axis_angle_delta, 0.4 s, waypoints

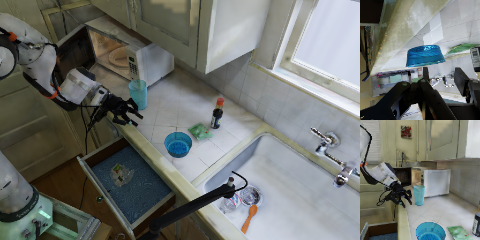R 470 -209 90, 1 -89 -45, 99 -6 14, 40. Camera -113 -658 827, 64 27 -72, 40 -92 1

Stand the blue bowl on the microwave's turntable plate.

position: -2.6 -6.6 0.0; rotation: 0.20 -0.26 -0.95 15.4; gripper: 3.2
